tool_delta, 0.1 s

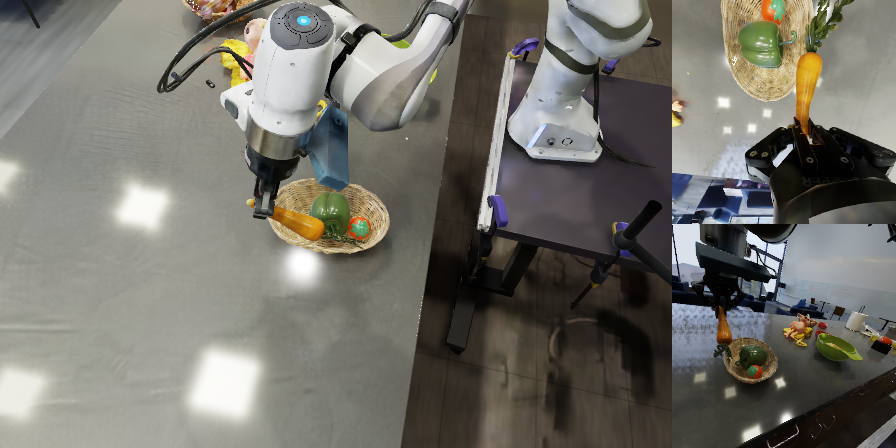R -114 648 482, -24 97 1, -1 1 -100, 17. Camera 805, 1 82 57, 100 -1 0

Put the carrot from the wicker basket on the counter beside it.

R498504496500503502483
